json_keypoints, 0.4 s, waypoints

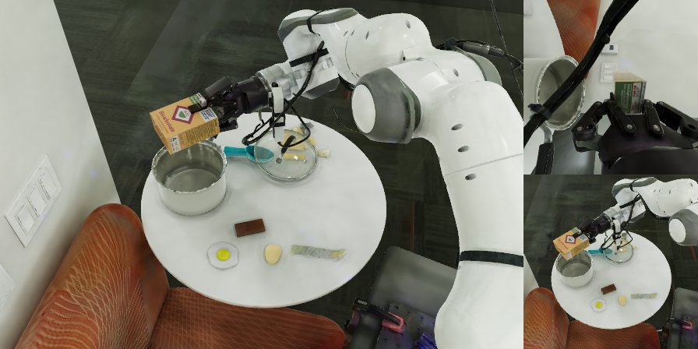R 665 -281 232, 56 83 -6, 3 5 100, 51. Camera 186 381 970, 29 -59 -75, -90 -44 0
{"arm": {"points": [597.5, -380.7, 239.1, 663.8, -283.4, 196.6, 665.7, -279.6, 267.5]}}

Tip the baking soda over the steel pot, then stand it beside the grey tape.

{"arm": {"points": [604.5, -368.9, 292.1, 661.4, -284.5, 226.8, 669.0, -273.6, 254.7]}}
